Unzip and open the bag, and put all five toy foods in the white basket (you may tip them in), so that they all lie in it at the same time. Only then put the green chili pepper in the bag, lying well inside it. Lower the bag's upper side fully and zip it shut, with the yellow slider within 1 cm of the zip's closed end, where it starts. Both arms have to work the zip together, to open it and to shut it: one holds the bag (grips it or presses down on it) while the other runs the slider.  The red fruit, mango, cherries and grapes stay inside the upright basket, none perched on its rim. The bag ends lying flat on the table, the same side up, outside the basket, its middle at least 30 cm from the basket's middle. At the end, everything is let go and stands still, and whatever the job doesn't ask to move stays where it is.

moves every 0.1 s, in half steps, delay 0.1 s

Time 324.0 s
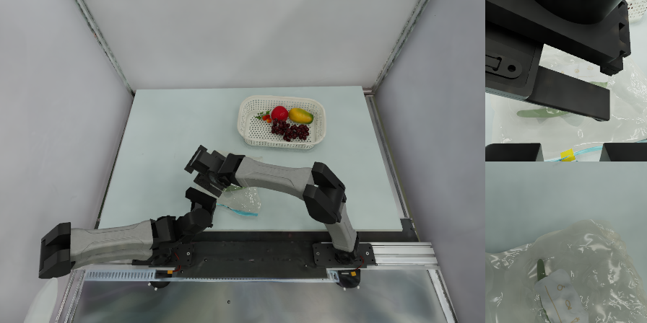C560 R476713358469583546553475581073 L469723338536549579591502458012

R501536494493500495500 L522502479491514494490
R500536492491498496500 L504494501500502498507
R500536492491498496500 L491488516506492501507
R502536491491498496500 L486488521509490502507
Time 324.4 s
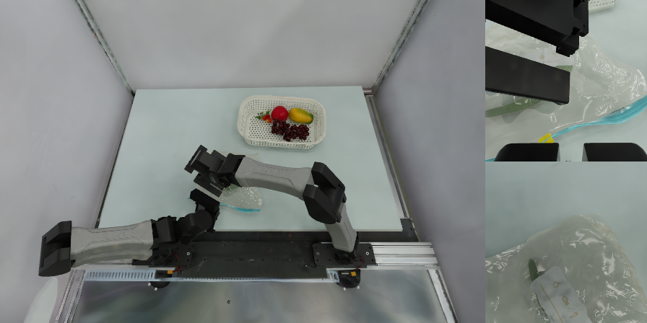C560 R476713359469583547553474581073 L474725332547555569585494447004

R502536491491498496500 L500500500500500500500
R502536491491498496500
R502536491491498496500
R502536489491498496500
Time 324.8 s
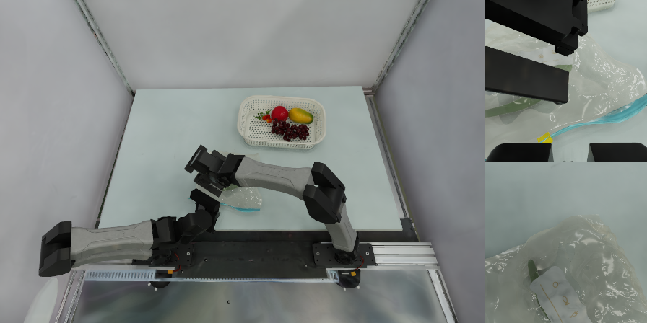C560 R476713359469583547553474581073 L474725332547555569584494447004

R502536489491498496500 L497498505
R503518493491498496500 L495494495502498500509
R501502496491498496500 L493490485502498500509
R497490496489496496500 L494484489504490499509
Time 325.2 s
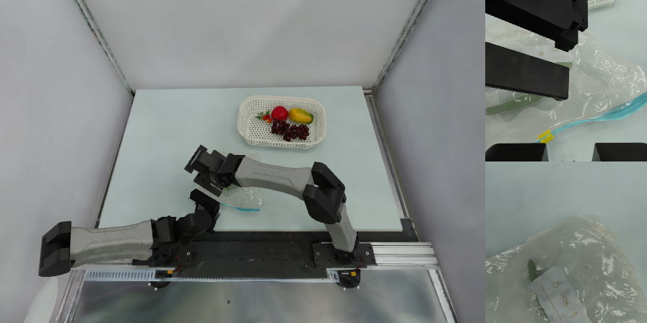C560 R476713359470583547553474581073 L473726330547557568584496446014

R489478498489496498500 L496478499505480497500
R479480498488492501485 L494478509509470496506
R469486498484488503485 L489482515510464498505
R467504497480484502483 L486484519512460498506
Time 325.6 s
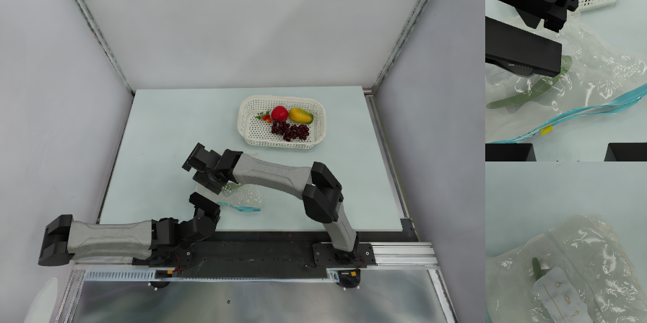C560 R475711357471587541550477583052 L472724329540557572588498452020

R463500498481484506494 L488482521513458495500
R455500491477482509482 L492480520513458493506
R456498495479482508493 L494478520515458493500
R452498494478482511482 L499480516512470489500
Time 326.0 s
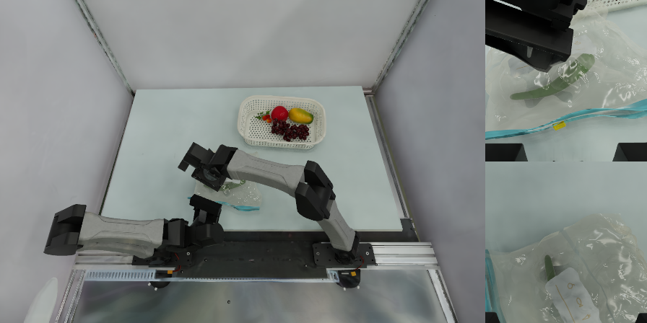C560 R471712356470590531545485588027 L469723330523556580595506469027

R452494496480482510494 L503484514509480486500
R450498494478482511482 L502488510508490488500
R452494496480482510494 L501490506507494494500
R454500495480484512485 L499492506505496497500
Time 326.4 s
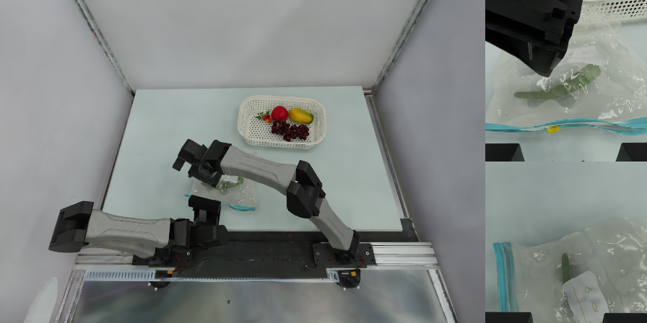C560 R467711356468592522539492592001 L470722332520553583597502476027

R456512487480484510500 L501492504505496497500
R468518486484486510500 L501494504
R473528487488490511500 L500496502
R477530488489492508500
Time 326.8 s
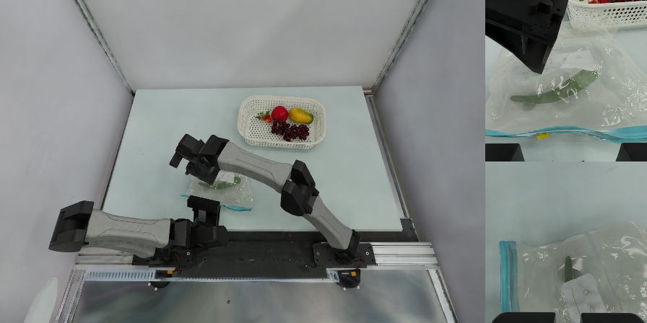C560 R464712356465592517536497593000 L470721332519551584597501478027

R487534486489494504500
R489534486489494504500
R489534486489494504500
R488534484489494504500
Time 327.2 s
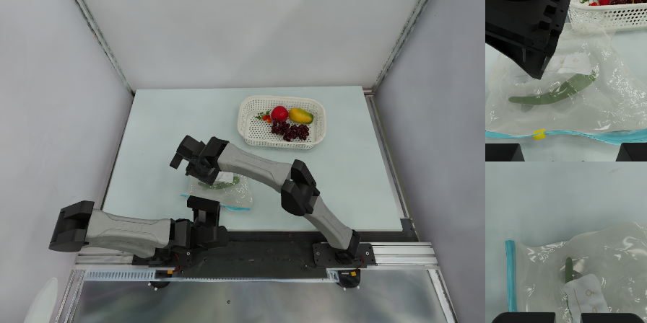C560 R464715357465592517536497593000 L470721332519550584597501478027

R488534482489492504500
R490538482488494502500
R490538480488494502500
R490538482488494501500
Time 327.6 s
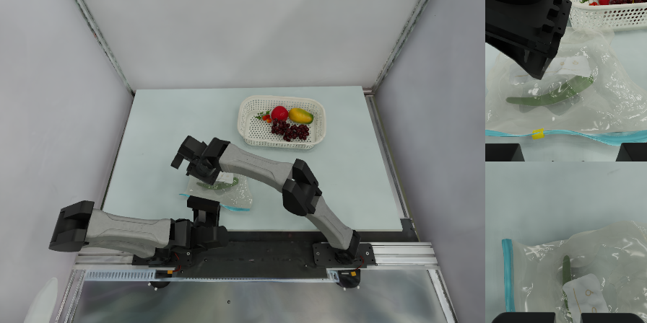C560 R464715357463591517536497593000 L470721332519550584597501478027

R490538480488494501500
R490538482488494501500
R490538482487494499500
R490538482487494499500
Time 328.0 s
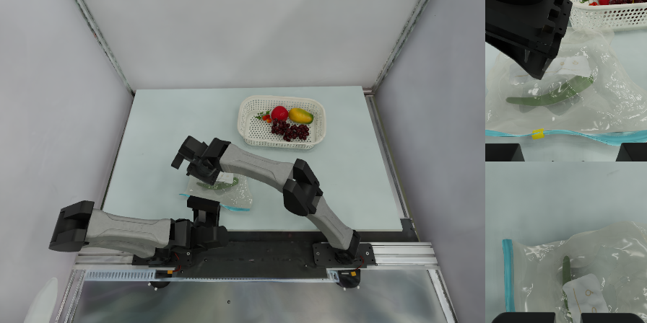C560 R464715357463591518536497593000 L470721332519550584597501478027

R488538482487494499500
R488538482487494499500
R488538482487494499500
R488538482487494499500
R488538482487494499500
R488538482487494499500
R488538482487494499500
R500500500500500500500
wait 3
R502506498 L489502504500502500500
R504512497 L477504509500504500500
R505516497 L468508511500508500500
R507520496 L457520511499508506500
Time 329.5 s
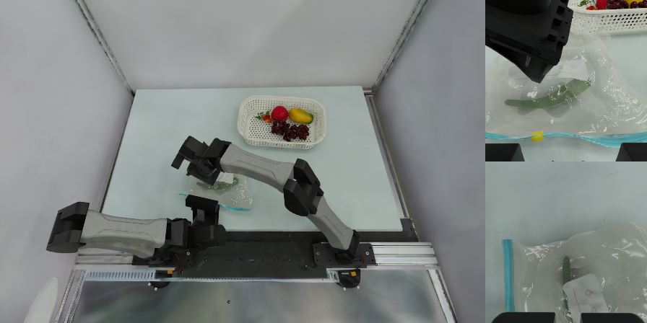C560 R464715357462591518536496593000 L469719333523549584597496476027

R507522496 L461528508499508513500
R507522496 L469528507499508513500
R507522496 L471526508498508511500
R507522496 L471526508498506509500
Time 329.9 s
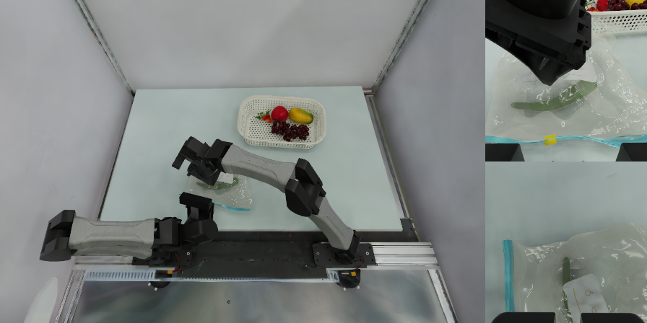C560 R464715357461590519536496593000 L465720334524549583596497474027

R507522496 L475526505498506509500
R505522497 L483526506498506509500
R507522496 L488526511498504509500
R505522497 L488526509498502509500
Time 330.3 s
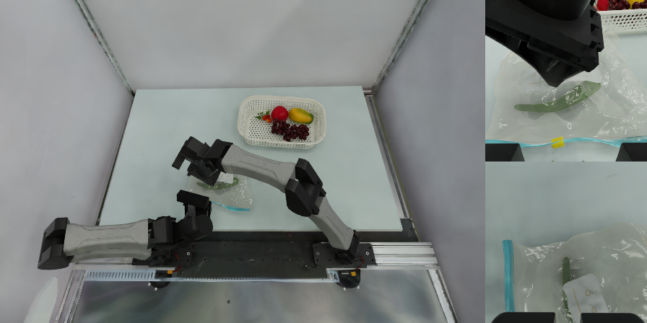C560 R464715357461590519536496593000 L464719336526549583596497472027

R505522497 L484528503498502511500
R505522497 L485528499498502509500
R507522496 L486526501499502506500
R505522497 L486524501499500506500
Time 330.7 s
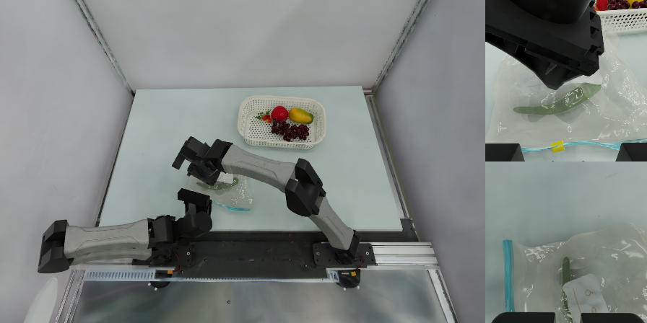C560 R464715357461590519536496593000 L464720337526550583596498471027

R507522496 L486526501499500506500
R505522497 L490518500
R507522496497500495500 L494510499
R507522496
